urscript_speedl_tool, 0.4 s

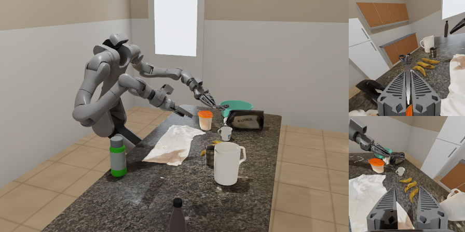R 66 599 1653, 76 58 29, 51 -24 -83, 79. L 251 630 1936, 51 39 -77, -86 28 -43, 17. Camera 829, 0 34 94, 100 0 0

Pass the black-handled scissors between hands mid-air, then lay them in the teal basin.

speedl(in_tool([-0.002, -0.002, 0.001, 0.00, 0.01, 0.03]), a=5) # right
rq_move(84) # right
speedl(in_tool([-0.047, -0.112, -0.054, 0.42, -0.18, -0.53]), a=5) # left
rq_move(251) # left
